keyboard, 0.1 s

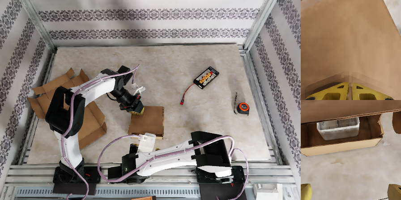R -28 856 264, 13 71 69, 98 2 -21, 69. L -59 866 434, 59 75 -31, 68 -67 -30, 0. Camera 966, -1 87 50, 100 2 0

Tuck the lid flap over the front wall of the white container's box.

L> f6 s3
